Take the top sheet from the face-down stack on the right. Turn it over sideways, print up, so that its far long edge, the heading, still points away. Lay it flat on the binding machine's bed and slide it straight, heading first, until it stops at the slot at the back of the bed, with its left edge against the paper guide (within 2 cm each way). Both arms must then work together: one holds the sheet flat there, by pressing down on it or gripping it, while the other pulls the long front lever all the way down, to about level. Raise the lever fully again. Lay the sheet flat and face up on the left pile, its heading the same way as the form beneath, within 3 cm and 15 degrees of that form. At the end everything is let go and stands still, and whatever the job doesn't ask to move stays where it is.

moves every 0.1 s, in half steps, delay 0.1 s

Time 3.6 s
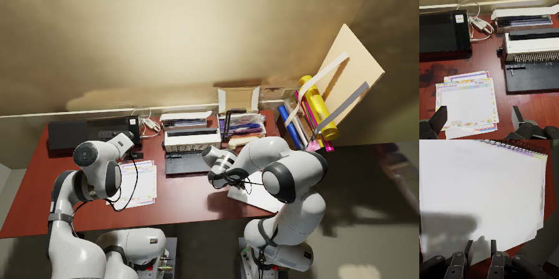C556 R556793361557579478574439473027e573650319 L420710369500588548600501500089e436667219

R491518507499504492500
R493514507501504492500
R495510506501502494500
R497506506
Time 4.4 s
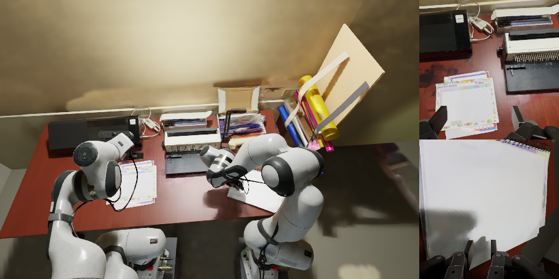C556 R555796362559577475572436472027e574653325 L420710369500588548600500500089e436667219

hold
hold
hold
hold
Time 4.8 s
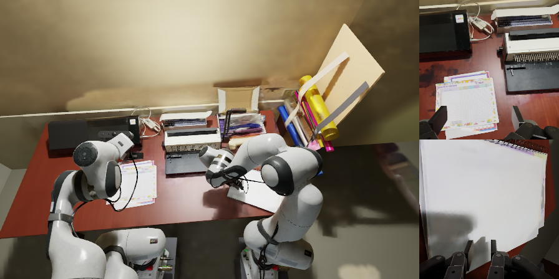C556 R555796362560576476571436472027e574654325 L420710369500588548600500500089e436667219

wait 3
R513508493
R527516489
R538524484
R544530476
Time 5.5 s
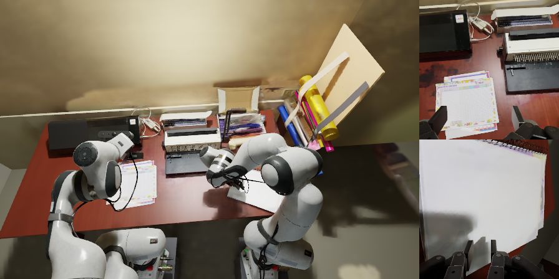C556 R557796362561576476570435472027e574654326 L420710369500588548600500500089e436667219

R532532479
R520530482
R507522487
R501518490
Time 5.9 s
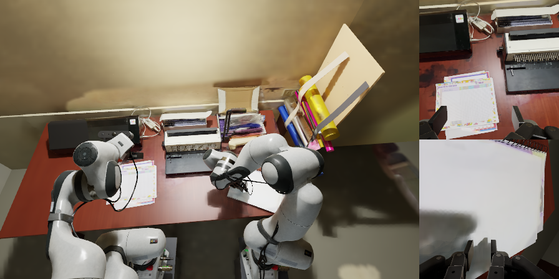C556 R562800361561575476570434472027e575654326 L420710369500588548600500500089e436667219

R499512492
R499510494
R487510491
R473510487
R461510486
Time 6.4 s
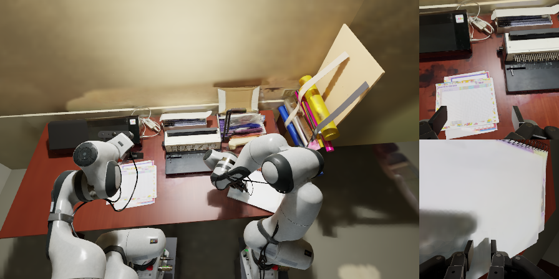C556 R562800360561575476570434472027e575655327 L420710369500588548600500500089e436667219

R455510484
R453510483
R461510484497502506500
R463510484497504506500
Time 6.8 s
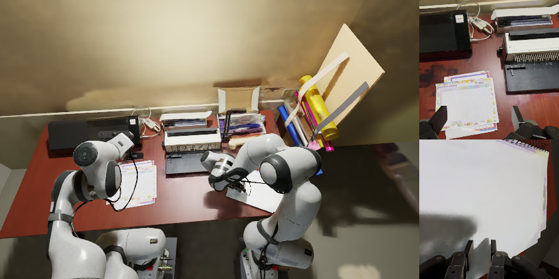C556 R558800360562575478570434472027e574655327 L420710369500588548600500500089e436667219

R463510484495504506500
R459510484495506506500
R455510484495506506500
R456510482495506508500
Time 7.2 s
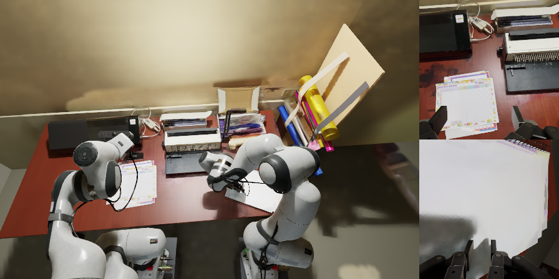C556 R557800360563575479570434472027e573655328 L420710369500588548600500500089e436667219

R462510480495506508500
R468510481495506508500
R472510481495506508500
R474510481493506507500
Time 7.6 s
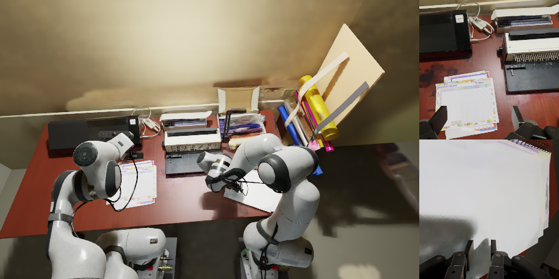C556 R555800360563575480570434472027e572655328 L420710369500588548600500500089e436667219

R474510481493506507500
R474510481493506507500
R474510481493506507500
R474510481493506507500
R468510481493506507500
R462510482493506507500
R456510482493506507500
R452510481495506508500
R458510482495506506500
R464510480495508506500
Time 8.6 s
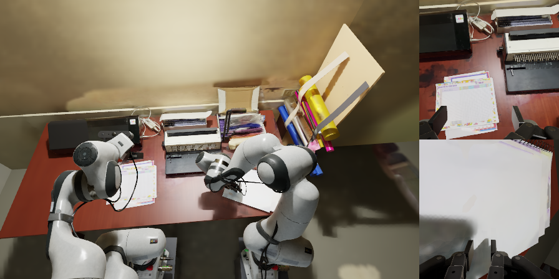C556 R553800360562575480570434472027e572656329 L420710369500588548600500500089e436667219

R470510481493508505500
R474510481493508507500
R476510482493508507500
R476510482493506507500
